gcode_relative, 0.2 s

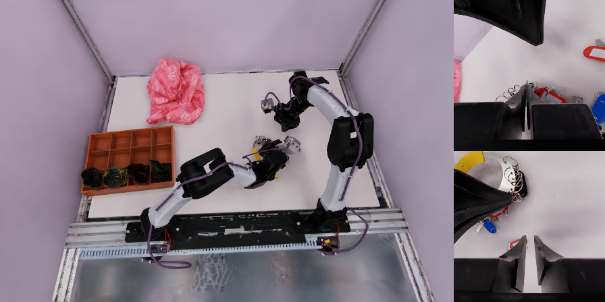R 369 -203 90, 0 44 -90, 100 -8 -4, 15. L 331 -151 52, 92 -33 -19, -38 -75 -54, 2. Camera -177 47 947, 47 -2 -89, -5 -100 0

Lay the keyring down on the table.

T1 G91 G1 X0.2 Y-0.5 Z0.4 A0.4 B-0.2 C0.0 S15.5
T2 G91 G1 X0.5 Y1.9 Z0.9 A-4.5 B1.7 C0.0 S0.0
